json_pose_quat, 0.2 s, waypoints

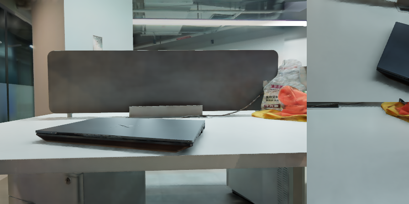R 241 -303 119, 98 -3 -21, -4 -100 -3, 88. L 240 325 115, 97 7 -22, 10 -99 10, 88. Camera -36 -10 97, 100 2 -2, 2 -100 -1
{"right": {"position": [0.241, -0.303, 0.119], "rotation": [0.001, 0.776, -0.022, 0.630], "gripper": 0.088}, "left": {"position": [0.240, 0.325, 0.115], "rotation": [0.009, 0.777, 0.071, 0.625], "gripper": 0.088}}

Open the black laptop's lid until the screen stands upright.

{"left": {"position": [0.243, 0.317, 0.115], "rotation": [0.015, 0.780, 0.061, 0.622], "gripper": 0.048}}
